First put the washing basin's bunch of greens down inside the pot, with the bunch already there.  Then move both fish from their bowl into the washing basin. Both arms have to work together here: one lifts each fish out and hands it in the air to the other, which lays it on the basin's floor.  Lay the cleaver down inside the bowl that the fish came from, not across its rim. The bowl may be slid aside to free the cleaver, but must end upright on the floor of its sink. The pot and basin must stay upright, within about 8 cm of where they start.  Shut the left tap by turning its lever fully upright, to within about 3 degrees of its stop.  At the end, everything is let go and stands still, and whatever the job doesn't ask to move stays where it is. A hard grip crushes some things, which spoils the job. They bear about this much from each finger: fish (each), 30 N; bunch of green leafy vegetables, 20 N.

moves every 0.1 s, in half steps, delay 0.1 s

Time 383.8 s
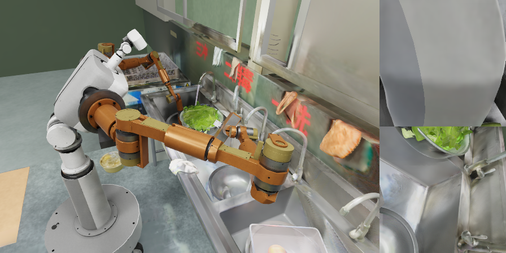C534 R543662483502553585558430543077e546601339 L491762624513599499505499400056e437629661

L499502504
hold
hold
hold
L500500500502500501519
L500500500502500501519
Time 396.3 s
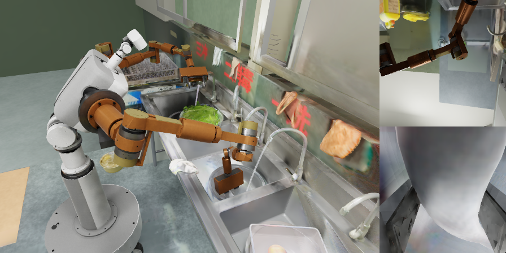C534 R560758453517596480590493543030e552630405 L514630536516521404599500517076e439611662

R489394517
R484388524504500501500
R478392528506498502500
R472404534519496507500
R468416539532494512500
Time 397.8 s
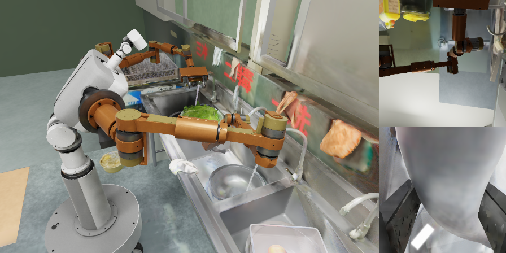C534 R531690485485586548585487550030e556606370 L514631536516521404599500517076e439611662

R467428556535492514500
R470430559535494516500
R477434564535494516500
R480434567535492516500
R481434570532492517500
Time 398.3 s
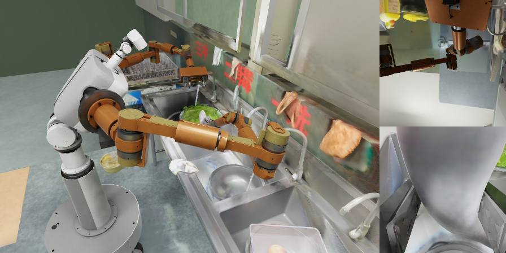C534 R524671502470563571583481552030e555614368 L514631536516521404599500517076e439611662

R480436572532494517500
R480436572535494516500
R481436570535492516500
R480436572534492518500
R480436572534492518500
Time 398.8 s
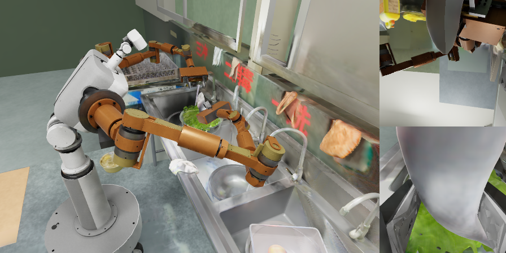C534 R519653521457533584583476551030e553630375 L514631536516521404599500517076e439611662

R481442564531494514500
R482448557527494513500
R489470532514496508500
R496492509
hold
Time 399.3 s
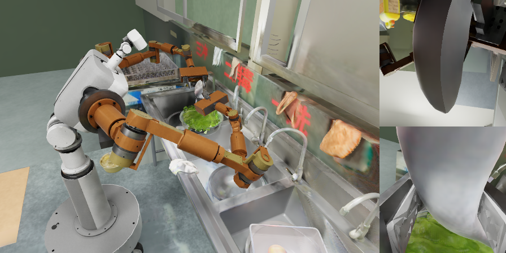C534 R515644532451514586582474551030e550644386 L514631536516521404599500517076e440611662

hold
hold
R499500504 L502500494500500500495
R497498507 L502502490500500500495
R498498510501500503500 L502502490500500500495
R499498508 L501502492500500500495e504534495
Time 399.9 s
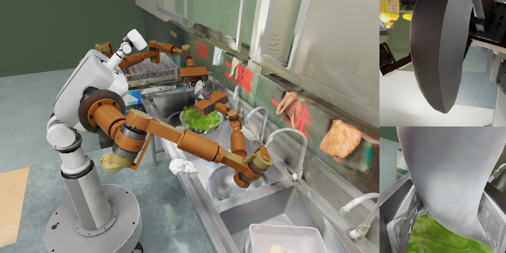C534 R515644533452514586583474550030e550644386 L514630535516521404599500517071e440612661

R497500507 L501502492500500500495e502542494
R498500506 L500504494500500500495
R500500506 L500502494499500502495
R500500506 L500502494500500500495
R498500506 L500502494500500500495e503534493
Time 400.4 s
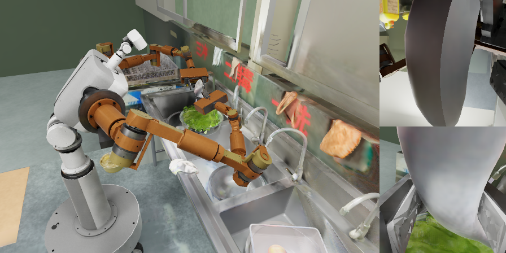C534 R515643535452513587583475550030e549645388 L514631534516521404599500517063e441617660

R499498504 L500500496500500500495e501540492
R500498504 L500506496500502500495
R499498504 L500504494500502500495
R499500504 L500502494500500500495
R499500504 L501500496
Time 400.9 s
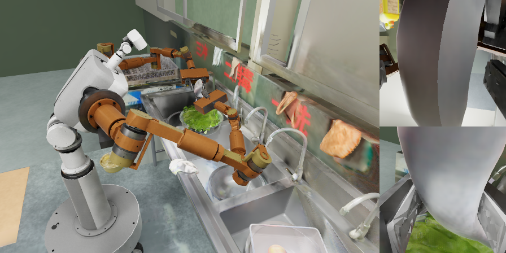C534 R515643536452513586583475550030e549645390 L515632532516521404599500517055e441622659

R498500506501500503500 L501500496e500522494
R500500504 L500500496e500524494
R500500504 L500504494
R499500504 L500502494
hold
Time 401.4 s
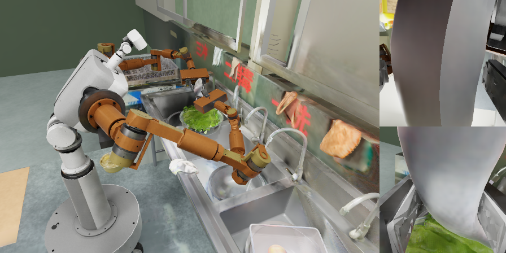C534 R514643537451512587583475550030e549646391 L515632531516521404599500516054e442625658

hold
hold
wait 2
L500500500500500500480
L500500500500500500480
L500500500500500500492
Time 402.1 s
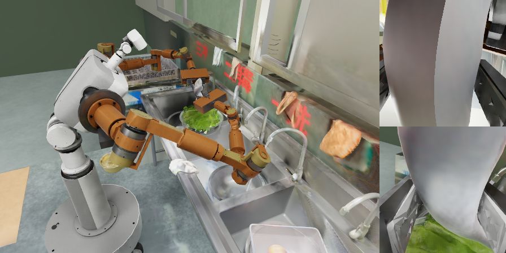C534 R514643538451512587583475550030e549646391 L515632531516521404599500517038e442625658

hold
hold
hold
L500500500500500500507
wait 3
R500500500500500500530
R500500500500500500530
R500500500500500500512
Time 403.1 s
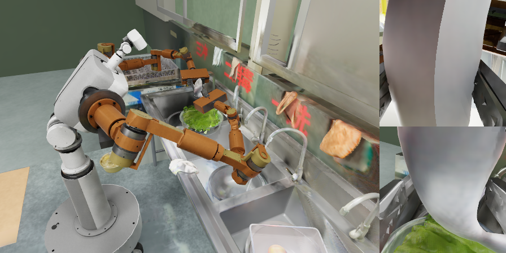C534 R514643538451512587583475550053e549645390 L515632531516521404599500517037e442625658

hold
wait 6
R511502487502500484500e508484486
R539504451506502446500e522446444
R573502408508506409500e530404396
R593496384509506394500e522386369
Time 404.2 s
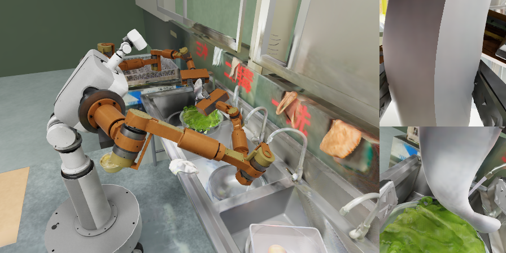C534 R522643528460525588569445547060e551637381 L515632531516521404599500517037e442625658

R588490386508504402500e507396374
R559490420503502437500e498430413
R526494467499502474500e497472464
R505498493
hold
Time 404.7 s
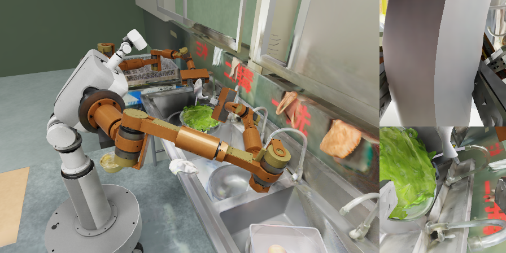C534 R535642511477538590535417544060e553620362 L515632531516521404599500517037e442624658

hold
hold
L496512511506500496500e493494508
L482546545523502485500e472476528
L469582591543502472500e442458550
L455606635555504464500e412446566
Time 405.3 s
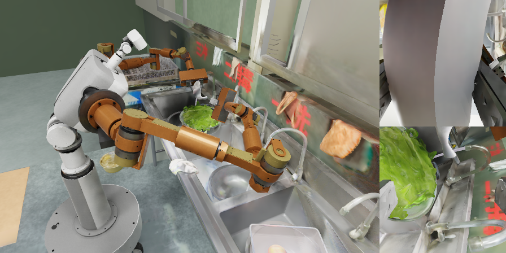C534 R535642511477538590535417544060e553620362 L511641540518535408598487514037e434620663

L442616664562508462500e389444570
L428612676563508467500e376454565
L419596666555510470500e371468555
L423576640544510476500e381482539
L436554602532508485500e406492525
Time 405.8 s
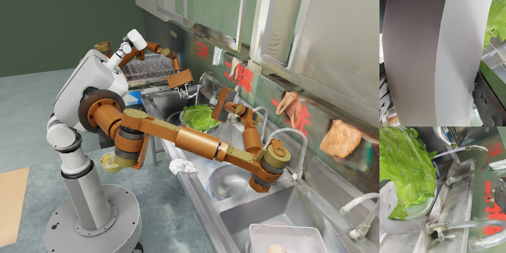C534 R535642511477538590535417544060e553620362 L494667578525569432591458492037e410610677

L460530557519506490500e443498514
L486508520506502496500e477500504
L499500504
hold
hold
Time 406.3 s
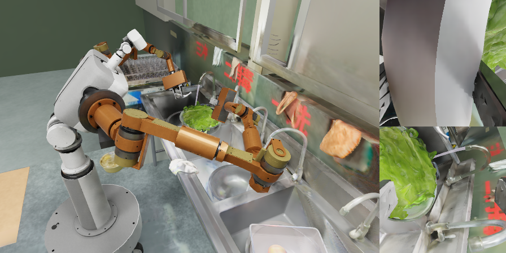C534 R535642511477538590535417544060e553620362 L487674588527575440588455484037e400610679

hold
L505514504504502500500e510500497
L518556514515506500500e535500492
L534610524526514499500e571502483
L538660534536524501500e600508471
L533694541546532503500e619520459
L521714545551542501500e627532445
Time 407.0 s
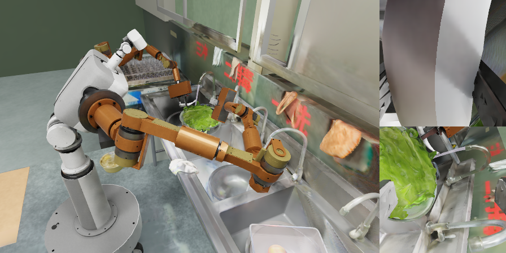C534 R535642511477538590535417544060e553620362 L495705596519589458583462458037e417612673

L508718546552554499500e625544433
L498704544551560501500e616554423
L490680537545560501500e601558419
L488648525537556499500e579556426
L489608517528546500500e557546438
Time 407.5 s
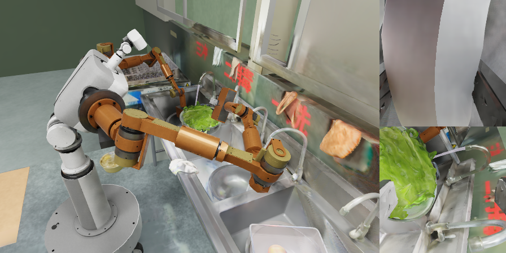C534 R535642511477538590535417544060e553620362 L495751606508599491551488415037e443622658

L491562507516528502500e532528461
L497524501506510500500e512512485
L500504500
hold
hold
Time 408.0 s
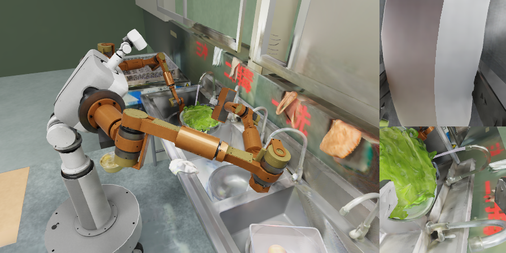C534 R535642511477538590535417544060e553620362 L494763608507600500536497407037e450628650

hold
L498502499500500500523
L498502499500500500523
L497502490500500500508
L497502480
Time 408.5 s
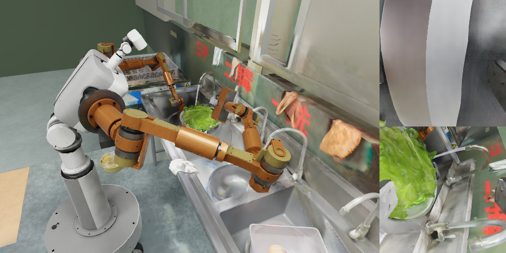C534 R535642511477538590535417544060e553620362 L494763607507600499536497407060e450628650

L501500475
L502500473
L503500482
L503500482
L503500475
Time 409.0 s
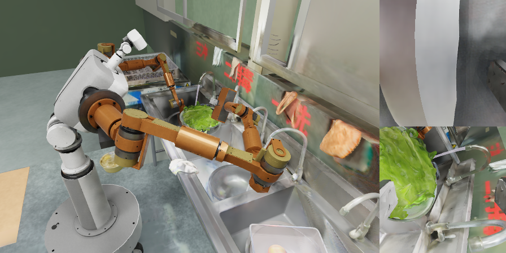C534 R535642511477538590535417544060e553620362 L495763603507600501537498407060e452629648

L504498480
L501498492
L499468502
L498438506
L492422536
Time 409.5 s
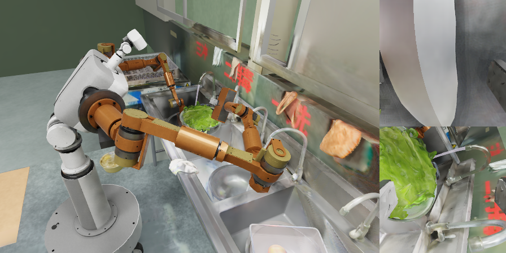C534 R535642511477538590535417544060e553620362 L494759600507600500536497407060e452627648

L487416561
L492450542
L500484511
L500498500
hold
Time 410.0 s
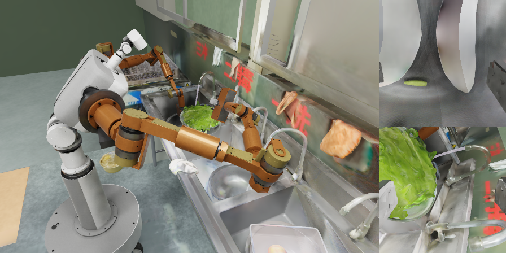C534 R535642511477538590535417544060e553620362 L493746608508600500536497407060e445618658

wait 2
L506484522499510491500
L514468542498520482500
L518458559497522475500
L520454564498524471500
L517452565498524471500
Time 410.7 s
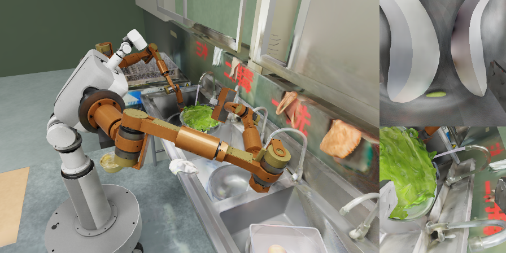C534 R535642511477538590535417544060e553620362 L496738618524597496518491402060e431616667

L517452565498524473500
L520452564498524473500
L523452561497524471500
L529450552497524471500
L532450545498524473500
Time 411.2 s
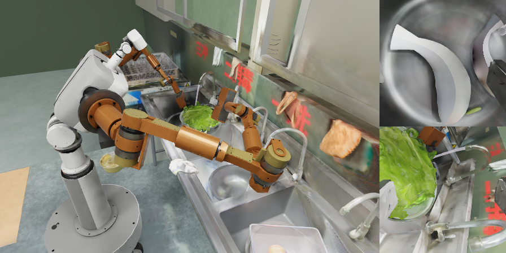C534 R535642511477538590535417544060e553620362 L502725633546588485490488401060e410613677

L543450534498524473500
L550448526497522471500
L556446516497524471500
L561448509498524473500
L560454511500516478500e506508496
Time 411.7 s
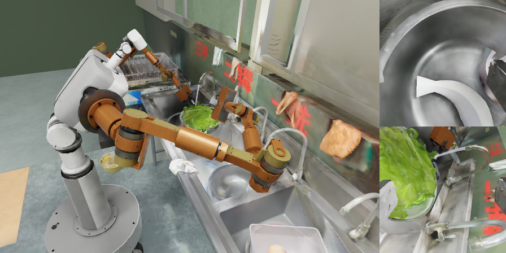C534 R535642511477538590535417544060e553620362 L513714638560574471464492407060e404610679

L544462502496514483500e471554502
L535470492490520483500e470570499
L550458492492524477500e488564493
L558454490491524473500e502560490
L528484494494512487500
